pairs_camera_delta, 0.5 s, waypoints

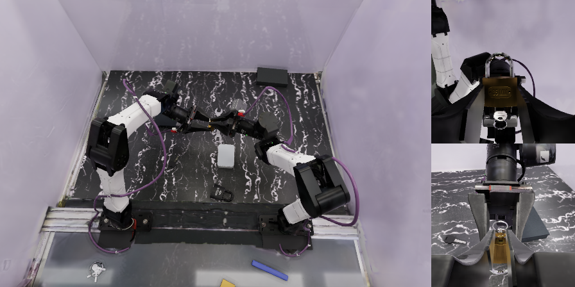R -9 -80 829, -95 -30 7, 31 -89 35, 14. L -25 -69 870, 85 43 31, 30 -87 38, 36. Camera 929, 0 -46 -89

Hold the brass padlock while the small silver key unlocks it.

R: position x=+1 y=+4 z=+4 rotation rx=-2.1 ry=+0.3 rz=-0.5 grip=-14 | L: position x=+0 y=+0 z=-1 rotation rx=+0.1 ry=-0.2 rz=+0.0 grip=-36
